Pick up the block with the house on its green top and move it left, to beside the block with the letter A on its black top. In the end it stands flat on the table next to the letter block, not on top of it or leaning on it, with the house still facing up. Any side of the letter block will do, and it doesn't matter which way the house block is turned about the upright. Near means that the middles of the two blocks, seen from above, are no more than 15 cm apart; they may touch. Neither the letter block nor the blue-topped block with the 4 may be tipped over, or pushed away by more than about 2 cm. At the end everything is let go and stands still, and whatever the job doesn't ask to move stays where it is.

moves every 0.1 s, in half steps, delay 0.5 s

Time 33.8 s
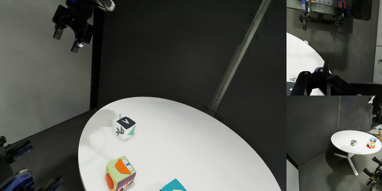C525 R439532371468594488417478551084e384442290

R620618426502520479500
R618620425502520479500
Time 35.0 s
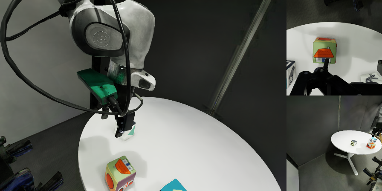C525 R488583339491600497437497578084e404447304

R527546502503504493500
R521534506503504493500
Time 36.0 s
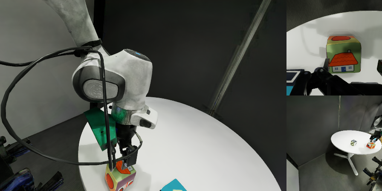C525 R496603334498600498445500584084e417455314

hold
hold
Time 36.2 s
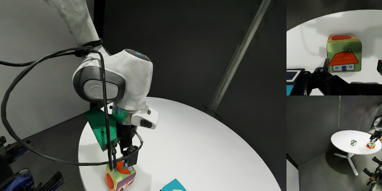C525 R497603334499600499445500584084e417455314

hold
hold
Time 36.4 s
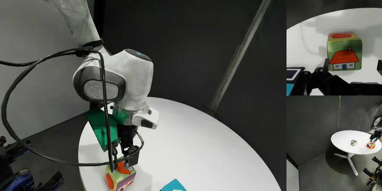C525 R497603335499600500445500584084e418456314

hold
R508506497500494500500
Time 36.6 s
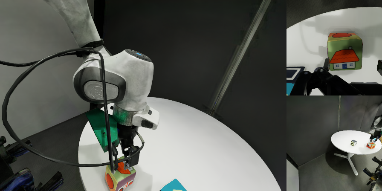C525 R497603335500600500445500583084e418456314

R517512496500488500500
R520524493498486499500
R522534493498486499500
R515540495498490499500
R509540499
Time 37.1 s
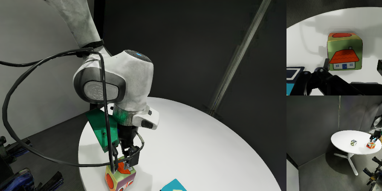C525 R498603335500600500444500583084e418456314

R506536500
R504530501
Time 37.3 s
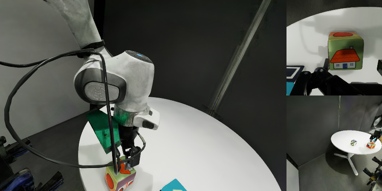C525 R499604334500600500441500581084e419457314

R504526501
R504524501
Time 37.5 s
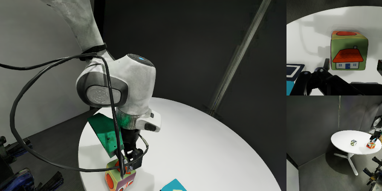C525 R500606334500600500439500579084e421458315

R502522501
R503522499
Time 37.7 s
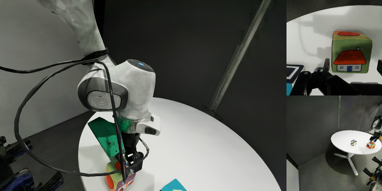C525 R500609333500600499438501579084e423460316

R503516499
R502516501
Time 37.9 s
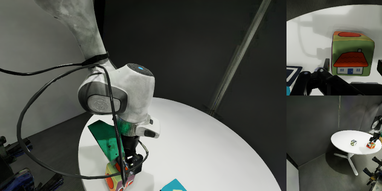C525 R500612334500600499438501579084e425461317

R502516501
R501514503
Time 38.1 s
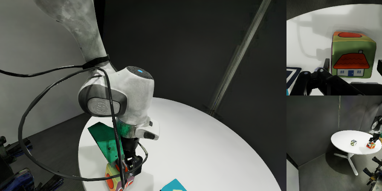C525 R500613334500600499438501579084e425462317

R499514502
R497514501
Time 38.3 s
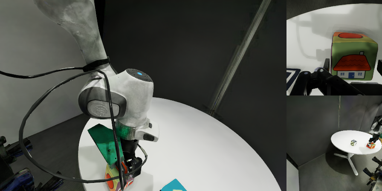C525 R500615333500600499438501579084e426463318

R498510499
R500506500
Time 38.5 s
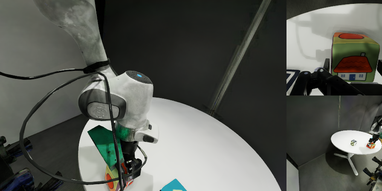C525 R500616333500600499438501579084e427463318

hold
hold
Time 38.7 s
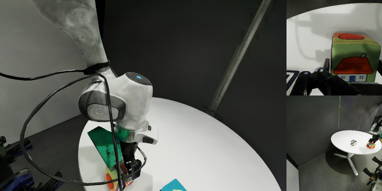C525 R500617334500600499438501579084e428464318

hold
hold
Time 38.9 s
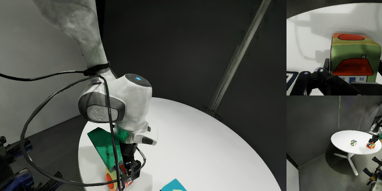C525 R500618334500600499438501579084e428465318

R500498500502500501460
R500498500502500501460
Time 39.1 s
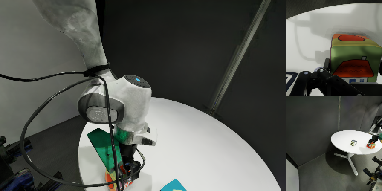C525 R500618333500600499438501579084e428465319

R500498500500500500460
R498498499500500500460
R498500499500500500460
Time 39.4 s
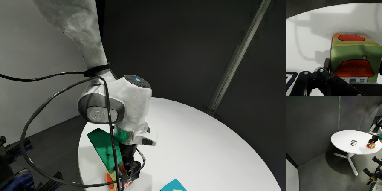C525 R500618334500600499438501578083e428465318

R498500499500500500460
R498500499500500500460
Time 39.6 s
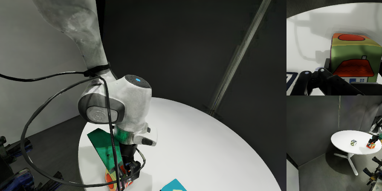C525 R500618334500600500438500578073e428465318

hold
hold
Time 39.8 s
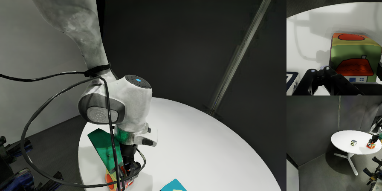C525 R500618334500600500438500579069e428465318

hold
hold
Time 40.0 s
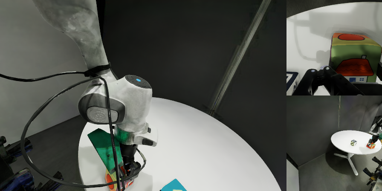C525 R500618334500600500438500579069e428465318

R497484501
R496470505
R491446522499496502490
R485424539499492502490
R472416575499484502490
R461416603497478503490
R452434621497476503490
R452454627494474504490
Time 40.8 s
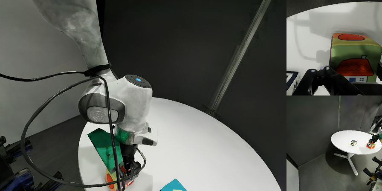C525 R501617334501600500438500578069e428464318

R458476615494476504490
R467492599494480504490
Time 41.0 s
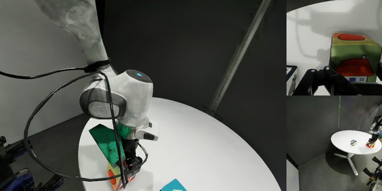C525 R501612339501600501435500576069e425462318

R478506569493486502490
R489520545493490502490
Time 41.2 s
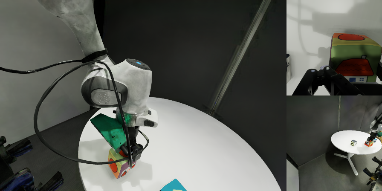C525 R498607348501600502430500571069e421460319

R496530522492496503490
R503536508493500502490
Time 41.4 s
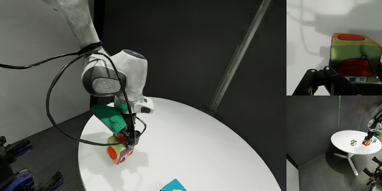C525 R494605359501600502424499566069e418459321

R508540501493500502490
R508542501494502500490
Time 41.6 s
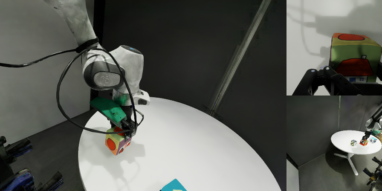C525 R492604366501600503421499561069e417459323

R510542502
R509542504
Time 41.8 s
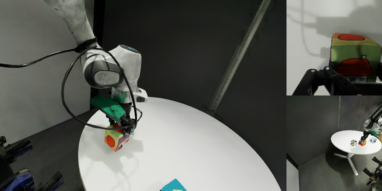C525 R490606368500600503420499560069e418460324

R511538504
R511532504
